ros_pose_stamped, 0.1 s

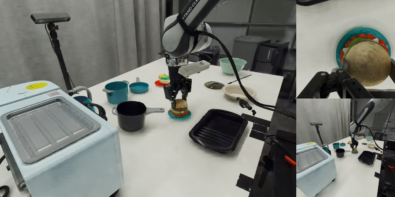R 564 -133 55, -13 5 -99, 33 94 0, 61. Camera 294 502 435, 50 -74 -46, -84 -55 -3
pose: {position: {x: 0.5640, y: -0.1334, z: 0.0552}, orientation: {x: -0.167, y: -0.983, z: -0.012, w: 0.068}}
gripper: {position: 0.0609}

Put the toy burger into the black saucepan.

pose: {position: {x: 0.5613, y: -0.1330, z: 0.0745}, orientation: {x: -0.168, y: -0.983, z: -0.009, w: 0.070}}
gripper: {position: 0.0205}
